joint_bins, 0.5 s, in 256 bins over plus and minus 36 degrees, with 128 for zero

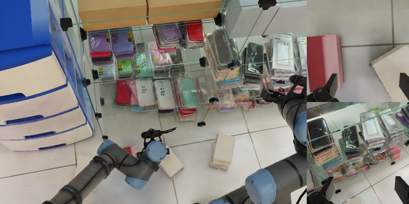R joints -75 -57 -77 -101 64 32, 316 -504 664, 60 -30 -75, -45 -90 0, 88. L joints -134 -97 -115 -50 98 -44, 305 -100 139, 19 0 -98, -1 -100 0, 88. Camera -3 -5 1527, 38 -10 -92, -16 -99 4

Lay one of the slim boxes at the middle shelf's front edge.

128 128 128 128 128 128 255 71 61 219 115 139 128 255
